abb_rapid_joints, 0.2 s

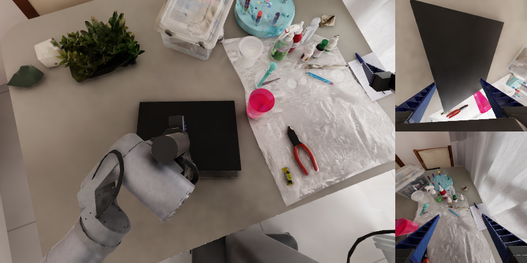R joints -10 -7 -8 -138 -15 87 -93, 437 -221 200, 80 12 -58, 14 -99 -1, 103. L joints 4 48 -12 -141 38 87 -43, 267 226 74, 30 -10 -95, 95 6 30, 103. Camera 148 197 708, 26 0 -97, 0 -100 0
T_ROB_R: MoveAbsJ [-10.3,-6.5,-7.6,-138.2,-14.8,86.8,-93.3], vmax, fine, tool0;
T_ROB_R: g_MoveTo 103.4;
T_ROB_L: MoveAbsJ [3.8,47.6,-11.8,-140.5,37.5,87.2,-43.5], vmax, fine, tool0;
T_ROB_L: g_MoveTo 103.4;

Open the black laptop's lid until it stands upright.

T_ROB_L: MoveAbsJ [-1.4,48.8,-9.1,-140.6,43.3,91.9,-44.5], vmax, fine, tool0;
